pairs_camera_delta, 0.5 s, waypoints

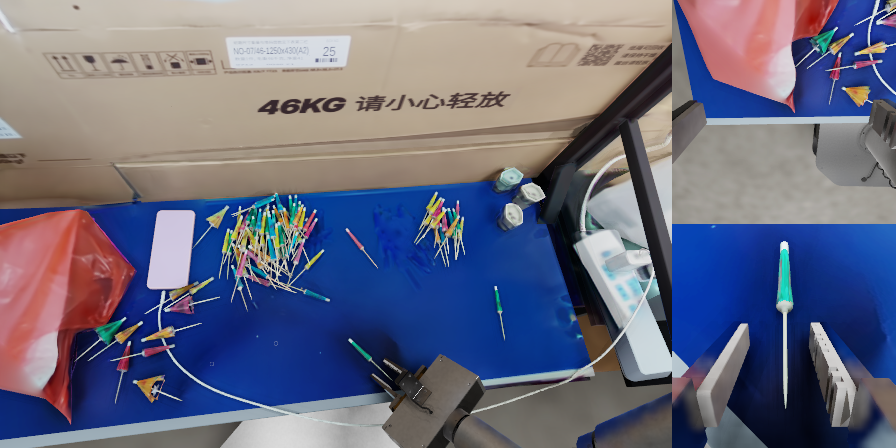R 82 254 714, -58 -21 79, 68 -65 33, 28. L -434 107 454, -8 36 93, 99 -7 11, 78. Camera 772, 8 -38 -92

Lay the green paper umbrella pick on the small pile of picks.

R: position x=-2 y=+3 z=+9 rotation rx=+0.1 ry=+0.2 rz=+0.2 grip=+1 | L: position x=+0 y=+0 z=+0
